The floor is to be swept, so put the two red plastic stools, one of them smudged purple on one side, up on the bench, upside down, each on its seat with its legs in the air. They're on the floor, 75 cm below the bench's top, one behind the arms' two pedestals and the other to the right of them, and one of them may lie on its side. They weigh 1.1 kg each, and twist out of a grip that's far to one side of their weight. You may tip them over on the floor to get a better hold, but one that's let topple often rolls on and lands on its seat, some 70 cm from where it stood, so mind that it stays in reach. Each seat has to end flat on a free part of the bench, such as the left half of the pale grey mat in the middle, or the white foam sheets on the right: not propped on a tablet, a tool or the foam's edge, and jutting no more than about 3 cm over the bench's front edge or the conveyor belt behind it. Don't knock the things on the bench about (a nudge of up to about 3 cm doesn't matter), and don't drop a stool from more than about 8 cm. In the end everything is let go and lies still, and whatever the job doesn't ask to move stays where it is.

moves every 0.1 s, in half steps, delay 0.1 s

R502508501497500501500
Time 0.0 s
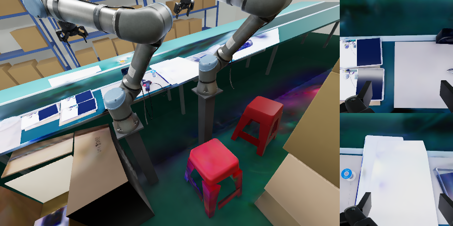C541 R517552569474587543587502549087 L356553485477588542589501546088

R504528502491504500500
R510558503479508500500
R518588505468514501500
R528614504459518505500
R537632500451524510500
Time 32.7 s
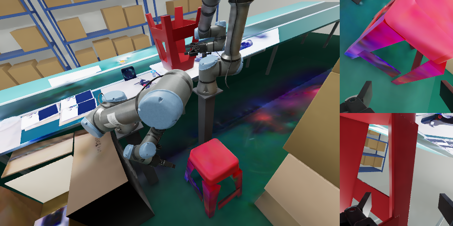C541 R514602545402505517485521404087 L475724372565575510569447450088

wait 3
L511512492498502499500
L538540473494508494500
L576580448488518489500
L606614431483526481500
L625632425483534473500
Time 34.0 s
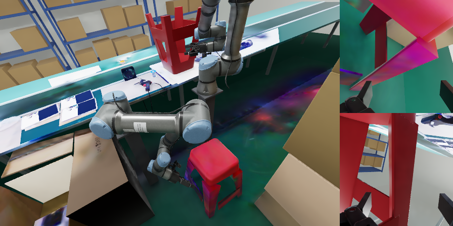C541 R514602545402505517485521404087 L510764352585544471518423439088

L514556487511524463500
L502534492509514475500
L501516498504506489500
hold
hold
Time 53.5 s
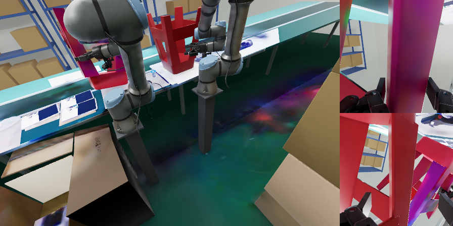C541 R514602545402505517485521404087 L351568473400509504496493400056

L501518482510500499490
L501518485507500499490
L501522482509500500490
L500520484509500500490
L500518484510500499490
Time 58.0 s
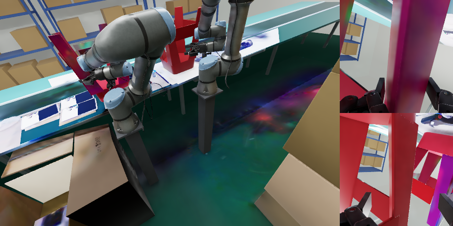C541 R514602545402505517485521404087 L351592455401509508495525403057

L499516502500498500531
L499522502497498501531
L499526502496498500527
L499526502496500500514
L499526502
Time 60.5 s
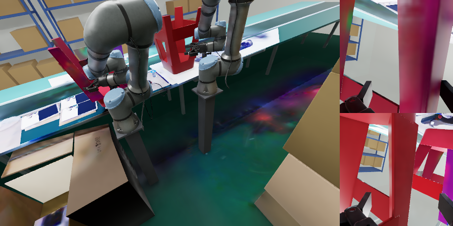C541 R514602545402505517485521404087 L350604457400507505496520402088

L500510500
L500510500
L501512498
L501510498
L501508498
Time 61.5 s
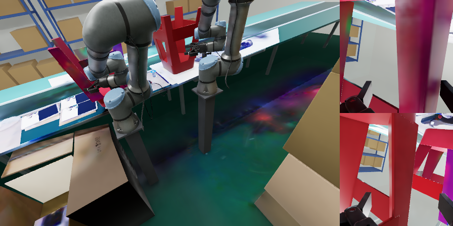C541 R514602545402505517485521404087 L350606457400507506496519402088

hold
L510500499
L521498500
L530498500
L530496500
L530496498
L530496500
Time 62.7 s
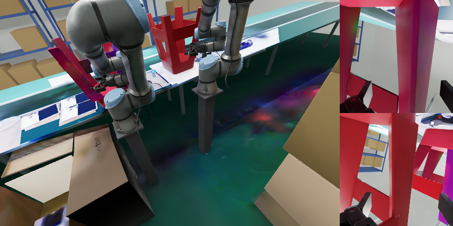C541 R514602545402505517485521404087 L362605456400507506496519402088

L530496500
L520498502
L518498501
L516498500
L521496500
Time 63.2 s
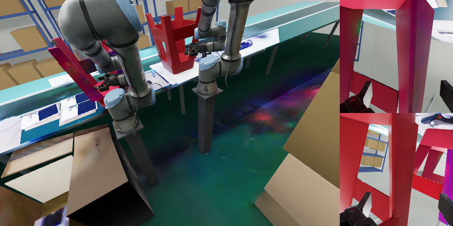C541 R514602545402505517485521404087 L367605456400507506496519402088

L518496501
L518498501
L516498500
L513498500
L511496501
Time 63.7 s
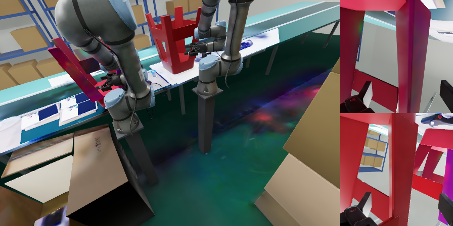C541 R514602545402505517485521404087 L371604456400507506496519402088

L511498501
L512498500
L511498501
L509498500
L508498502
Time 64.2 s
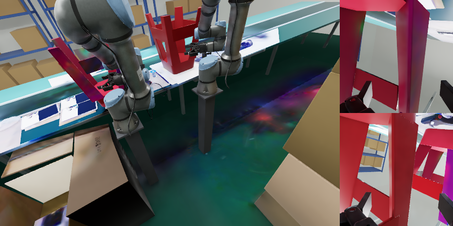C541 R514602545402505517485521404087 L373604456400507506496519402088

L506498501
L506498501
L504498500
L506498501
L504498500
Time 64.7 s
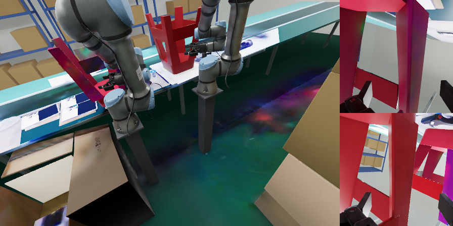C541 R514602545402505517485521404087 L375604456400507506496519402088

L506500501
L504500500
L506498501
L506498501
L506498501
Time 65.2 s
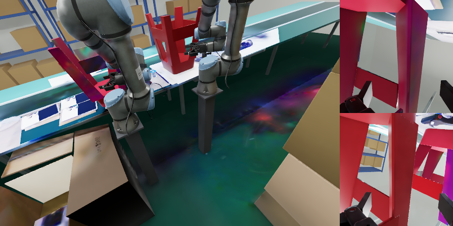C541 R514602545402505517485521404087 L376604456400507506496519402088

L506498501
L504498500
L504498502
hold
hold
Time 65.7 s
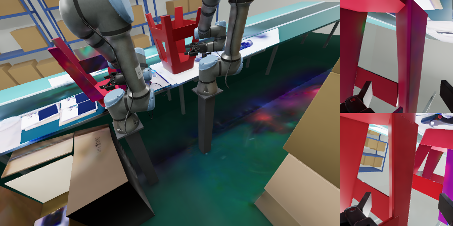C541 R514602545402505517485521404087 L377604456400507506496519402088

hold
hold
L499500493510500499500
L497504476530502496500
L498506462546506495500
L498506467543506496500
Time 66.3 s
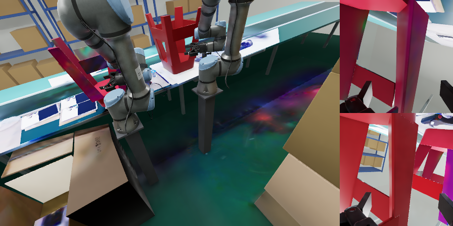C541 R514602545402505517485521404087 L377604452401508508495534406088

L498502483523504499500
L498502495507500499500
hold
hold
hold
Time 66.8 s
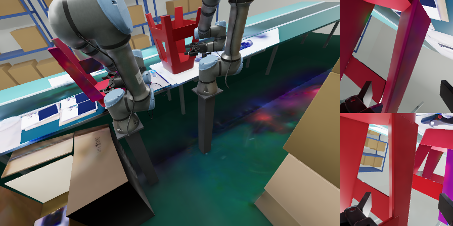C541 R514602545402505517485521404087 L376605450401508510494543410088

hold
hold
hold
hold
hold
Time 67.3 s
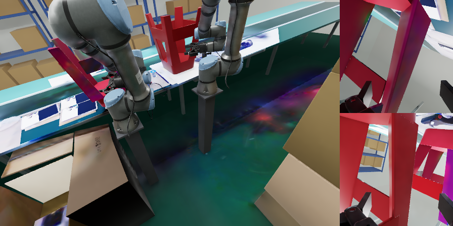C541 R514602545402505517485521404087 L376605450401508510494543410088

hold
hold
hold
hold
hold
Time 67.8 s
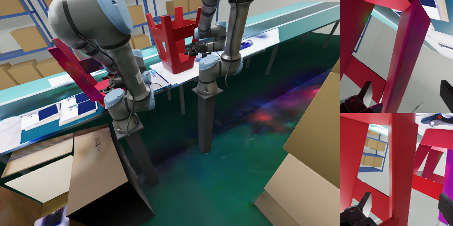C541 R514602545402505517485521404087 L376605450401508510494543410088

hold
hold
hold
hold
hold
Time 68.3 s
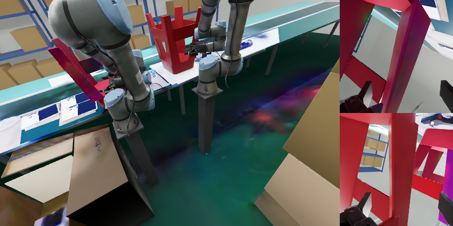C541 R514602545402505517485521404087 L376605450401508510494543410088

done
